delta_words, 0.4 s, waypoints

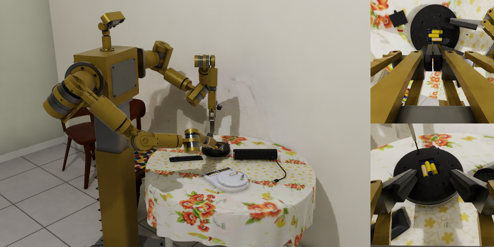R 163 828 1878, 36 54 76, 91 -1 -43, 61. L 147 738 1928, 1 100 0, -16 0 -99, 2. Camera 875, 0 34 94, 100 0 0

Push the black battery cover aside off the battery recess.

R right 0 tipaway 0 open 1 L left 4 down 14 near 14 cw 1 tipleft 1 close 2
